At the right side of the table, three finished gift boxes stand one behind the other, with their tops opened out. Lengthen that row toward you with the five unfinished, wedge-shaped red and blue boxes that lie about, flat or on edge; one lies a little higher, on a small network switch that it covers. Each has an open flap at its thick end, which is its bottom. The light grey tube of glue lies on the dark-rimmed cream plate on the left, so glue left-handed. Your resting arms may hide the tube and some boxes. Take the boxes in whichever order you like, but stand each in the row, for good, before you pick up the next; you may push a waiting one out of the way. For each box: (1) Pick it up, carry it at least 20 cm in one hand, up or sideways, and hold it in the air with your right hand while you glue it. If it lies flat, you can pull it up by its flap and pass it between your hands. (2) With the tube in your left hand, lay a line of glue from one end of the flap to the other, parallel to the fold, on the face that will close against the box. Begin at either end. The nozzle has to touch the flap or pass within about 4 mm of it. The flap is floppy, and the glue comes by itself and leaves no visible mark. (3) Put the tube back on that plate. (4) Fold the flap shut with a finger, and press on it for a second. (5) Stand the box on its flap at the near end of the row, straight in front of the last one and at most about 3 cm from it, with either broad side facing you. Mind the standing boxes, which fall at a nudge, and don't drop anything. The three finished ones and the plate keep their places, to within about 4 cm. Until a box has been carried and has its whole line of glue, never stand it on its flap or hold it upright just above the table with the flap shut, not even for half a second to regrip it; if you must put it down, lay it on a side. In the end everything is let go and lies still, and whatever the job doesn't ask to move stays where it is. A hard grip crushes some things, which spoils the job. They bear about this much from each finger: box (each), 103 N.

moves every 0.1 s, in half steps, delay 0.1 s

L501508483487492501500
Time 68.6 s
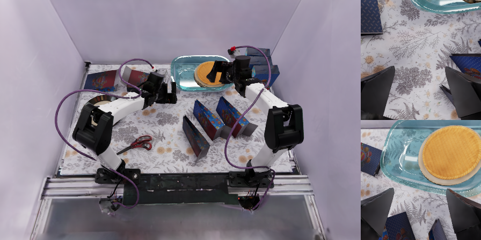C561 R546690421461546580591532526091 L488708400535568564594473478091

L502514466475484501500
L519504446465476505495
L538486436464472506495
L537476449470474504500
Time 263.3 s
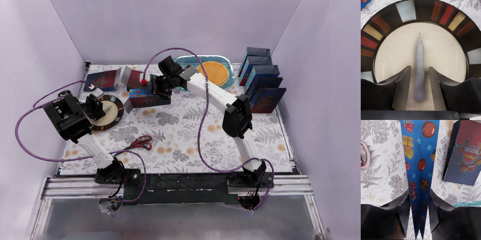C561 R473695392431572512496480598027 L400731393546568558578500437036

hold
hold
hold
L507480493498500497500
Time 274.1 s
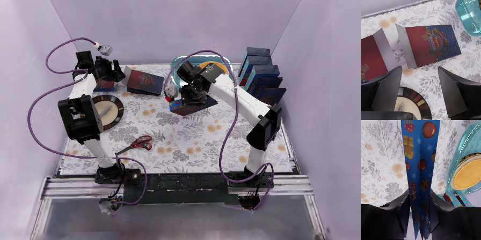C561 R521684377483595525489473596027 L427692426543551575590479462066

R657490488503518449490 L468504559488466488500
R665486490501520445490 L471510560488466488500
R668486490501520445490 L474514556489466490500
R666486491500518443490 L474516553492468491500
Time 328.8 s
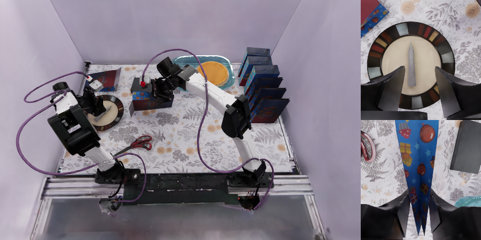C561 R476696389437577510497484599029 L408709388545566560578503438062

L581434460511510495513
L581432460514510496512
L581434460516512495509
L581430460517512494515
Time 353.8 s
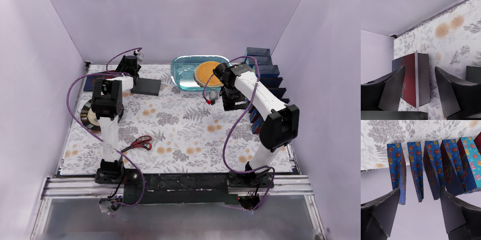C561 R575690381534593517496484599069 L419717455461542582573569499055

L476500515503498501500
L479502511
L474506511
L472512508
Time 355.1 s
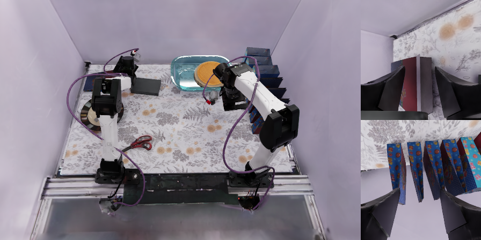C561 R575690381534593517496484599069 L415719458461541582573569500055

L489500502500498500460
L497502499500498500460
L502504499498500501483
L503502498498500501489
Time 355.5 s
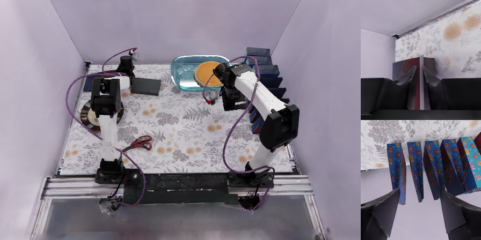C561 R575690381534593517496484599069 L413719458460541582572569501002

L503502498
L504502500
L504502500
L503502498
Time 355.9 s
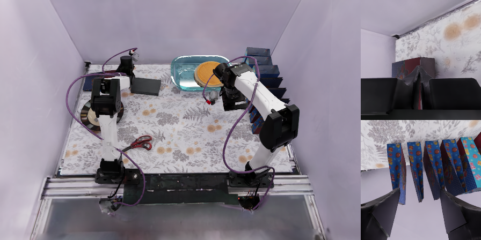C561 R575690381534593517496484599069 L413719458460540582572569501002

L504502500
L504502500
L503502498
hold
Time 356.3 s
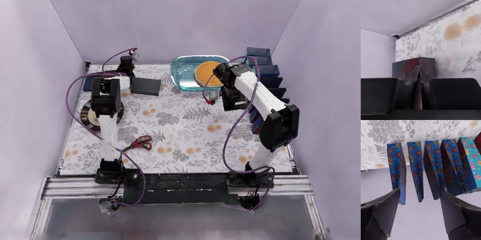C561 R575690381534593517496484599069 L413719458460540582572569501002

hold
L501504497
L501504497
hold
hold
L499504498
hold
L501504497
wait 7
L500492493495500491499
L502480487491500485499
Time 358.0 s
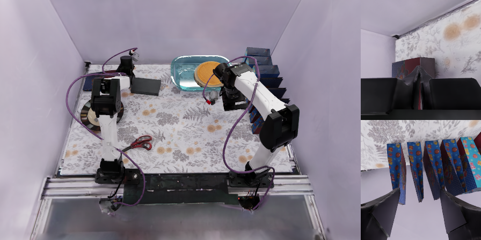C561 R575690381534593517496484599069 L414719458461541582573569500002

L501450486490500480499
L496416486493500476499
L493410488498500478499
L486386497505498478499
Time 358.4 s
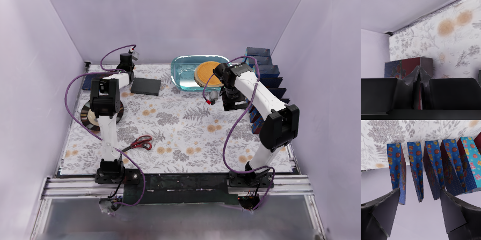C561 R575690381534593517496484599069 L415717456465552578578562494002

L484370501510498478499
L487378501511500479499
L486368499512500478499
L485364498511500477499
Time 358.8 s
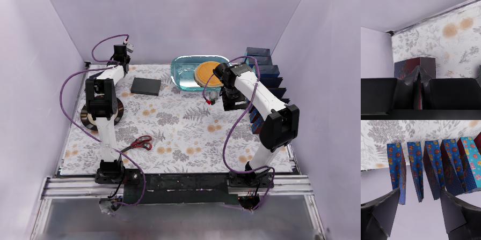C561 R575690381534593517496484599069 L413707456469556577584554495002

L487378498512500481499
L485372498512500481499
L483372496511500479499
L485378498512502481499
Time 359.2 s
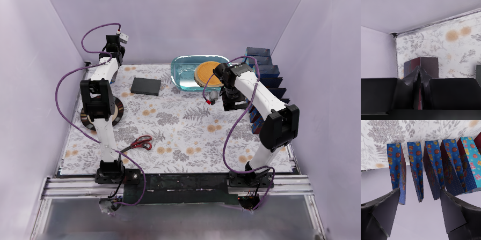C561 R575690381534593517496484599069 L412694456474558577589546495002

L492372502516506483499
L504386502517510485499
L514394503515514486499
L536398506518522487499
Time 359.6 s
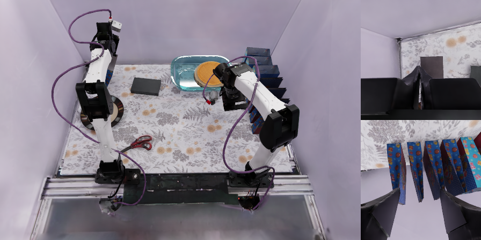C561 R575690381534593517496484599069 L412679457480556581592539495002

L553410502518530487499
L567426501516534488499
R492504502497498507500 L582424496518538487499
R484506505495496515500 L591404495523542488499
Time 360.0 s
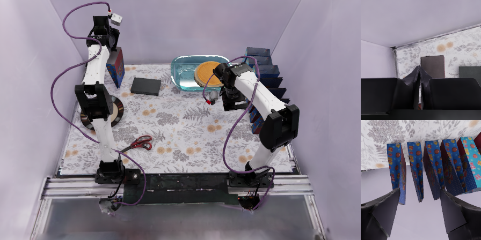C561 R575690381534593517496484599069 L418674457494556583593533485002

R478510506492496521500 L595390493529542489499
R472502515494494532500 L601376489533544489499
R469492526498494539500 L602368486538544489499
R466482533504494540500 L593374487536542490499
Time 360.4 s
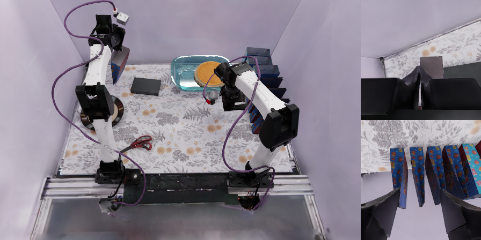C561 R574692381527595514497487599069 L429670456510554584592527473002

R464474534507494545500 L593384487536542490499
R466474533506492548500 L596394488535544488499
R468476529505492546500 L590402489535540488499
R469472531507492550500 L594400484537542487499
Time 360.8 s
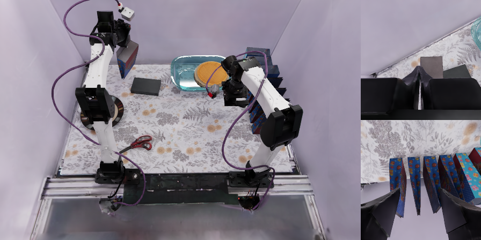C561 R572690385509599514500486599069 L443661455529545584588522458002

R467470530508490551500 L598398480537544484499
R466470528509490549500 L586400480535540485499
R467464530510490550500 L591398477537542484499
R465462531512490554500 L595398472538544481499
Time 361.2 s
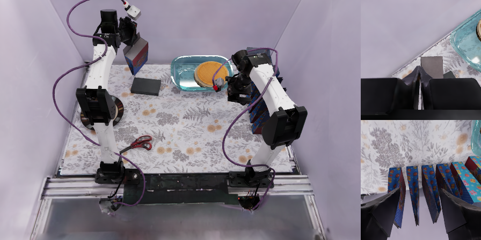C561 R572688386493599514502486599069 L453657453544538581582520446002

R466464528511490548500 L584406472533540482499
R466462528512490549500 L589402469536542478499
R462460530512490554500 L592400467537544477499
R466462528512490549500 L577408469535538481499
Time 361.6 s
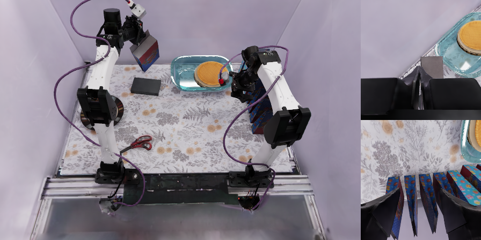C561 R571686389475595516505485599069 L464652451560528575574517435002

R468460532511490552500 L585408462534542479499
R463456532513488555500 L589406457535546476499
R463458528512488547500 L571416463532536480499
R463454528513490551500 L576422460531540478499
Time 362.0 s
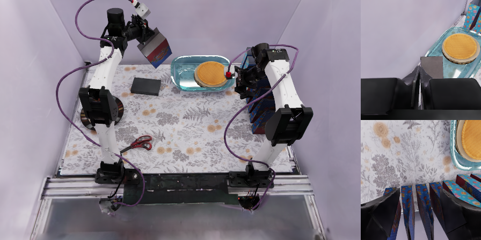C561 R570683392457588518508483598069 L475647448574517566564515424002

R460450530513490555500 L580426458530544477499
R459444537514490564500 L587432454530550472499
R464442541513490570500 L594442454529554470499
R461440543513490570500 L595468456522556470499
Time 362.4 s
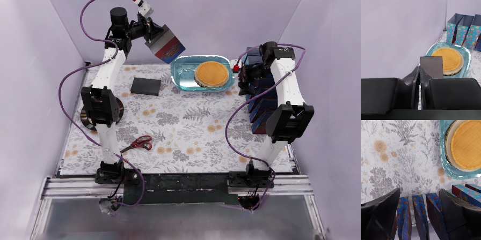C561 R568681397440577520511482598069 L486639443585502552551515415002

R457438545512488573500 L592490462515556472499
R455438544512488573500 L588508460512556474499
R455438549510490574500 L586512456512556474499
R459444549509490567500 L581512445514556477499
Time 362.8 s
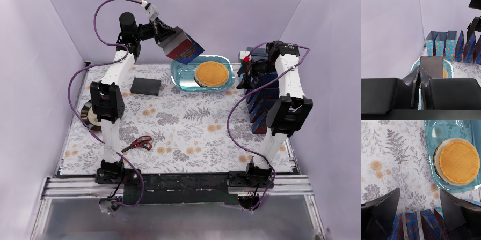C561 R566678405419556520514484598069 L501641439596487525527511404002

R464444548510492562500 L578506436517554478499
R470446535510494550500 L557488439519542481499
R478448521511496540500 L543478436521534485499
R485444514513498532500 L530476439521526489499
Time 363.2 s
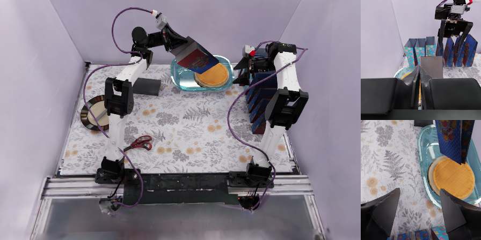C561 R563678411411541519515487598069 L511648434598480505507508401002

R491446512512498528500 L527480445521522492499
R494450513512498523500 L527492455516520492499
R496458512511498521500 L526500465513516494499
R494462506507498519500 L518502475510512494499
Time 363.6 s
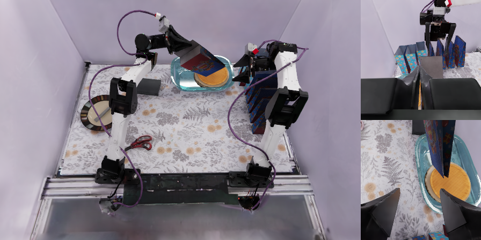C561 R563675413408535520515486598069 L515647428597477493496514401002

R492462502507498519500 L512500478510508496499
R491462501508498516500 L511494479510506496499
R491464501508498516500 L511494479510506496499
R491464501508498516500 L513498480508508498499
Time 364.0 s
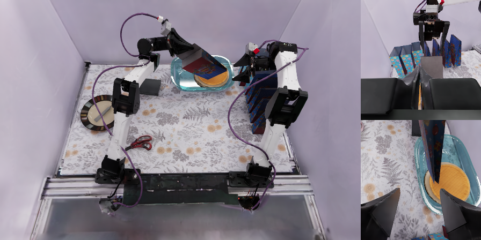C561 R563675413408533519515486598069 L517649425597477488491515402002

R494466501507500515500 L513500480508508498499
R494474501505500511500 L512502485506506499499
R496484500502500508500 L507500489505502497499
R496490500 L505494492505500497499
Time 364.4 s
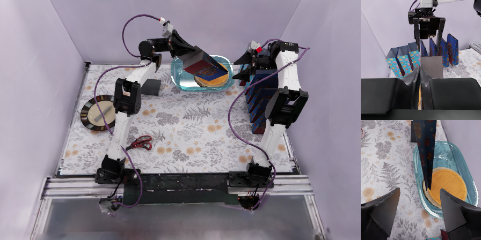C561 R562671414406527520516484597069 L519650423596478484487517402002

R497494499 L504492495505500497499
L504492495
L504492495
L504492495
